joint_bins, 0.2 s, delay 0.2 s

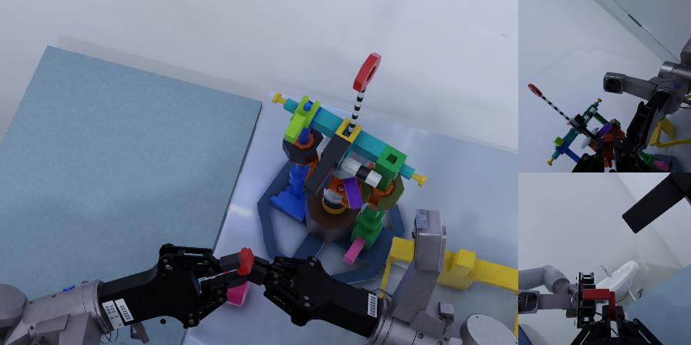R joints 23 40 -49 -97 76 12 47, 352 50 189, 4 98 21, 78 10 -61, 7. L joints -37 76 84 -122 6 -29 32, 336 68 220, 48 -85 20, -51 -46 -73, 11. Camera 104 -29 1031, 39 12 -91, 29 -96 0

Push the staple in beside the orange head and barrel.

128 128 128 128 128 128 128 0 128 128 128 128 128 128 128 80
